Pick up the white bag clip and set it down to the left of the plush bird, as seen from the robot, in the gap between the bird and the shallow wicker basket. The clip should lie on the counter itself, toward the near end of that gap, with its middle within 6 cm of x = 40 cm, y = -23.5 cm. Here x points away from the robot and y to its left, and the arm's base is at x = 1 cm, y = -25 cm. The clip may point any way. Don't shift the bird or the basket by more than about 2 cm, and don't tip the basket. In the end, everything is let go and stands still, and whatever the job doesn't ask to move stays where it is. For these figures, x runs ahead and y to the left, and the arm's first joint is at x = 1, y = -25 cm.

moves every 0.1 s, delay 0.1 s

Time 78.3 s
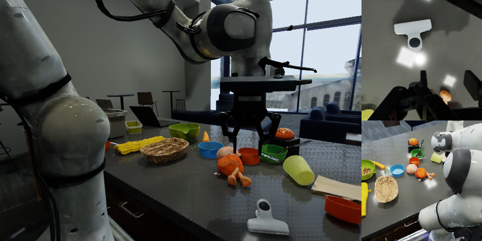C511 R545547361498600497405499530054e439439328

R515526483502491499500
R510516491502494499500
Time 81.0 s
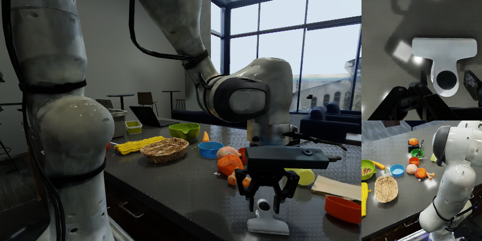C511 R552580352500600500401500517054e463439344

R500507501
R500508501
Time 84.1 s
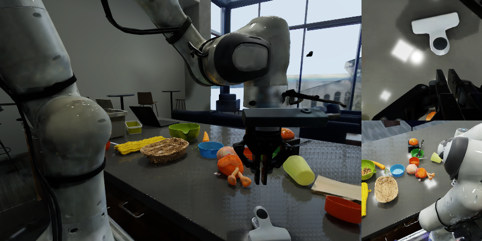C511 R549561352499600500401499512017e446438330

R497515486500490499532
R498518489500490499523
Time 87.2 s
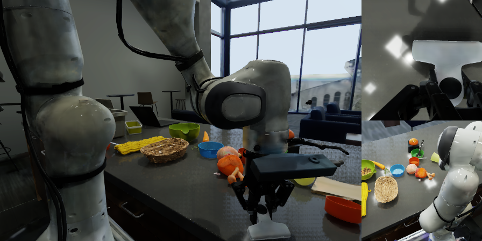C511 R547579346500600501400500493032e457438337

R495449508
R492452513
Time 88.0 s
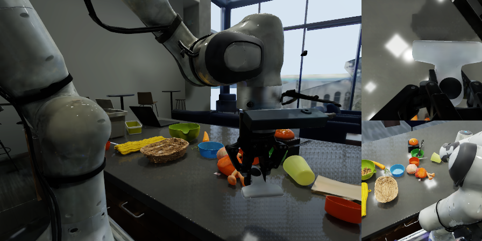C511 R545560350500600501400500493032e441439326

hold
hold
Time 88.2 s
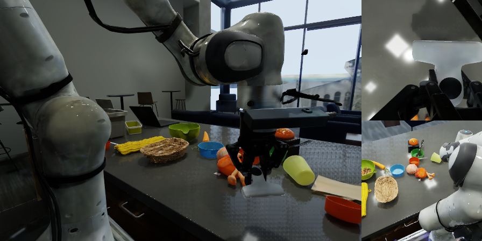C511 R545560350500600501400500493032e441439326

hold
R496496507
R492492514
R487490524
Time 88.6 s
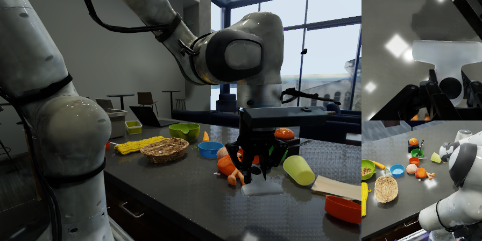C511 R544559352500600501400500493032e441439325

R484492527
R483496530
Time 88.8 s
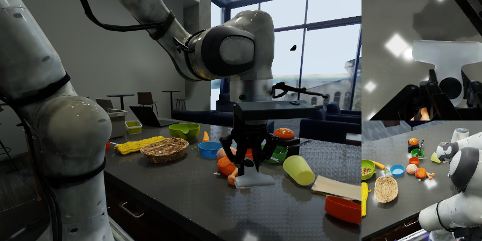C511 R542557357500600500400500493032e438440324

R483497530
R483498530
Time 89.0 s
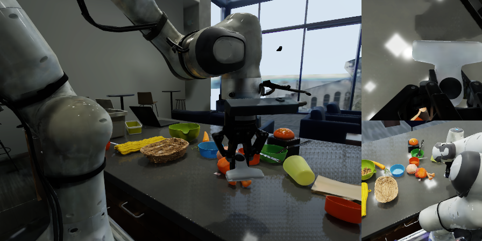C511 R538556363500600500400500493032e437440323

R483499530
R483500531
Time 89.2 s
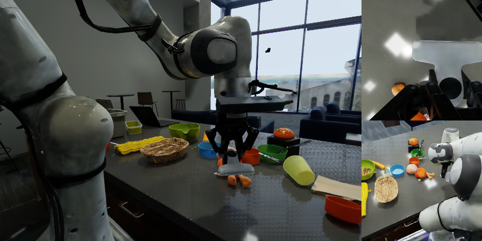C511 R535556369500600500400500493032e436441323

R483501531
R484500531
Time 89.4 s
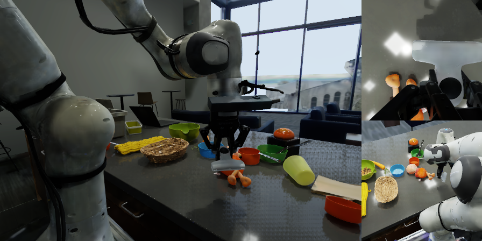C511 R531556375500600500400500493032e436441323

R484500530
R484500530
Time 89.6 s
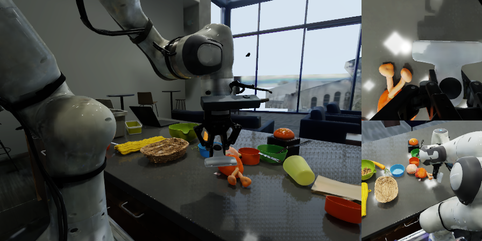C511 R528556382500600500400500493032e436440323

R483501531
R483501531
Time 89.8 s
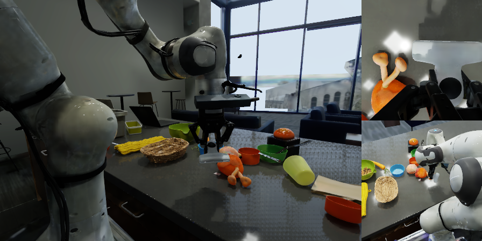C511 R525556388500600500400500493032e436440324

R484501531
R485501530
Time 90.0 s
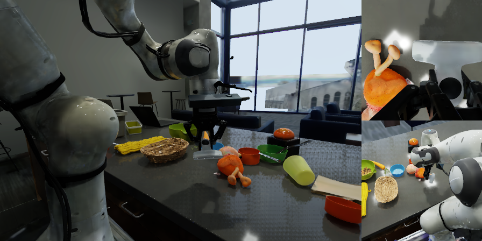C511 R521556394500600500400500493032e437440325

R485501531
R485501531
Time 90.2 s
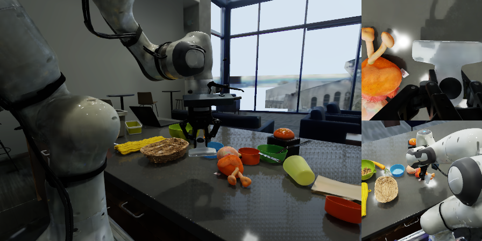C511 R518556400500600500400500493032e438439326

R484502531
R485506530
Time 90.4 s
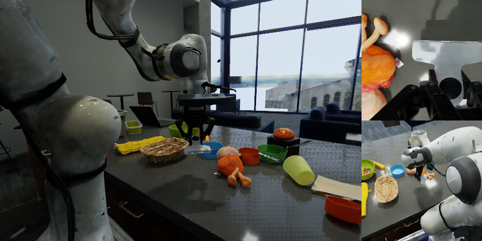C511 R515556406500600500400500493032e440439328

R485510530
R487517527
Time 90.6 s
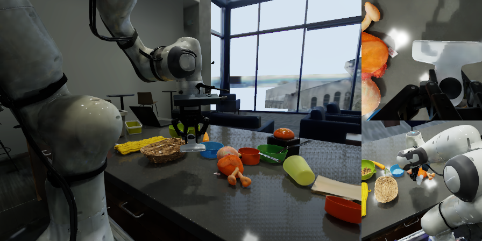C511 R511557412500600500400500493032e441438331

R488521525
R492528518
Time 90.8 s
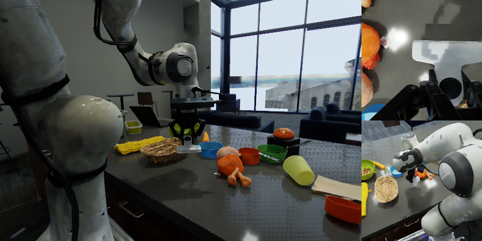C511 R508560418500600500400500493032e444437336

R494531514
R496531508
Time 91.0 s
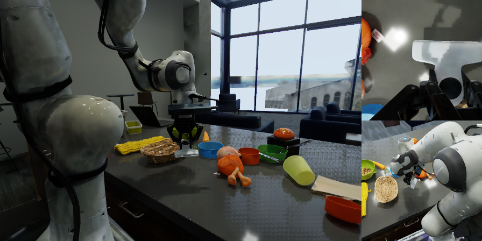C511 R507566421500600500400500493032e447437341

R498526506
R499521503
